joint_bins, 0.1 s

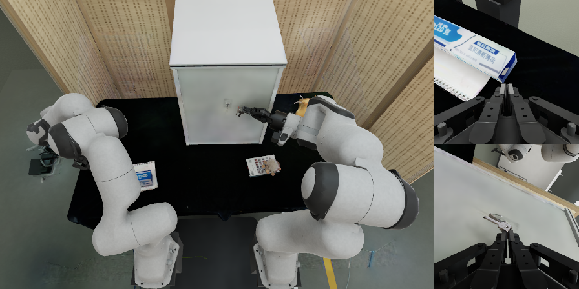R joints 9 -16 -22 -154 95 102 60, 457 -116 371, 40 92 0, -38 17 91, 2. L joints 21 43 26 -99 -12 92 148, 330 575 71, -54 -46 -70, -65 76 0, 4. Camera -194 2 1182, 52 0 -86, 1 -100 1

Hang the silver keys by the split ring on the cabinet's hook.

130 128 131 127 133 130 127 1 128 128 128 128 128 128 128 11
